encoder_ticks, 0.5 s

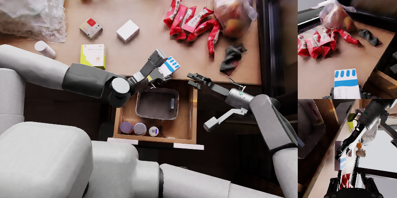R joints 16 119 -53 -106 -34 -50 -47, 333 -304 116, 47 83 -31, 20 24 95, 46. L joints -91 8 105 -108 -112 9 51, 395 -206 46, 57 -59 -57, -74 -67 -4, 59. Camera 108 -161 759, 22 2 -98, 7 -100 0
2226,3401,1440,843,1657,1483,1514,46,1013,2137,3243,819,778,2146,2629,59

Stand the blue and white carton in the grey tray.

2226,3401,1440,843,1657,1483,1514,45,1062,2076,3259,832,779,2081,2737,55
